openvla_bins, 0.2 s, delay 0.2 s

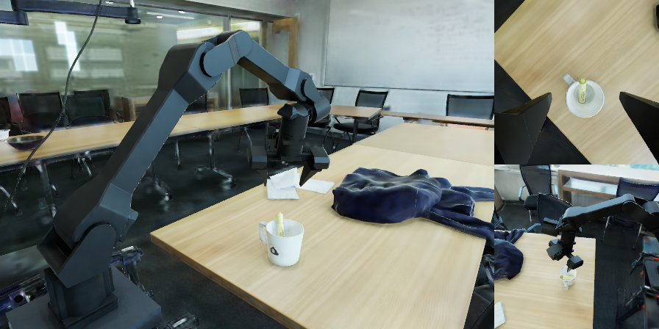R 90 43 760, -8 82 57, 99 1 12, 86. Camera 472, 0 -95 -30

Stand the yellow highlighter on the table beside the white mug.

127 132 129 129 125 128 255
